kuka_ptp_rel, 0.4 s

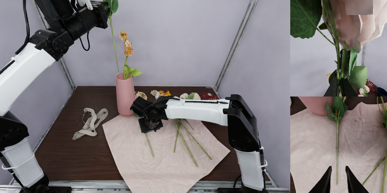R joints 60 119 98 -51 17 39, 277 -17 98, 40 11 -91, 32 -95 3, 33. L joints -32 101 127 -11 -1 2, 422 134 602, 83 -50 26, -51 -86 -3, 4. Camera -157 0 667, 77 0 -64, 0 -100 1

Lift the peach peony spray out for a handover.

R: PTP_REL {A1 -0.48, A2 4.24, A3 5.01, A4 -4.34, A5 -1.77, A6 1.04}
R: GRIP(34.2)
L: PTP_REL {A1 0.38, A2 0.88, A3 1.28, A4 -0.70, A5 0.12, A6 0.10}
L: GRIP(0.0)
